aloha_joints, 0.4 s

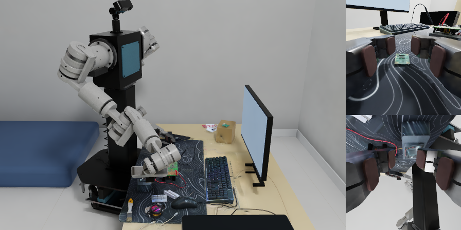R joints 148 -85 -15 -38 146 -126 -154, 332 -339 101, -35 74 -57, -91 -41 3, 52. L joints -39 -106 78 -83 -124 65 155, 263 158 41, 87 -48 -11, -48 -88 -2, 38. Camera 940 -1678 962, -32 88 -34, 94 34 0
[-0.683, -1.856, 1.355, -1.444, -2.156, 1.136, 2.704, 0.37, 2.578, -1.489, -0.261, -0.670, 2.547, -2.200, -2.679, 0.51]

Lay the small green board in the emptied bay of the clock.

[-0.713, -1.861, 1.323, -1.343, -2.187, 1.193, 2.770, 0.49, 2.578, -1.489, -0.261, -0.670, 2.547, -2.200, -2.679, 0.51]
